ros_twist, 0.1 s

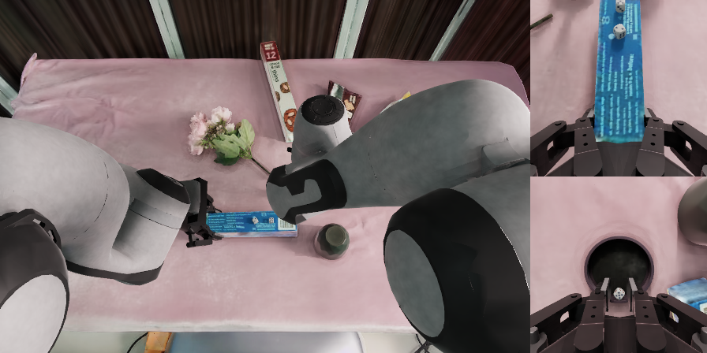R 468 -127 35, -1 -1 -100, -95 30 0, 20. L 386 89 25, 0 -50 -86, -100 -1 0, 43. Camera 128 -33 872, 41 1 -91, -3 -100 -2

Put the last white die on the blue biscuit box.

right_twist: {linear: {x: 0.002, y: 0.016, z: -0.002}, angular: {x: 0.00, y: 0.00, z: 0.00}}
right_gripper: {position: 0.020}
left_twist: {linear: {x: 0.000, y: 0.000, z: 0.000}, angular: {x: 0.00, y: 0.00, z: 0.00}}
left_gripper: {position: 0.043}
